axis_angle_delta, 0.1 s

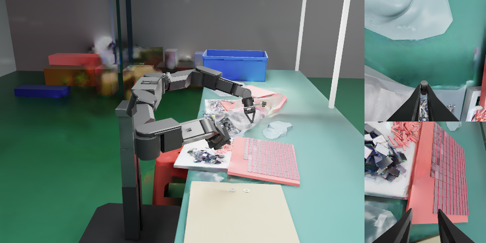R 501 -249 157, 43 63 -65, 85 -3 53, 36. L 680 294 80, 22 -21 -95, -8 -98 20, 9. Base. Camera 420 -1745 811, -7 94 -34, 100 8 0

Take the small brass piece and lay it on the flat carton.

right position: -0.5 2.2 0.6; rotation: 0.66 -0.40 0.63 6.4; gripper: 3.6
left position: -1.0 -1.3 2.0; rotation: -0.62 -0.73 -0.30 7.6; gripper: 0.6
base: 0.0 0.0 0.0
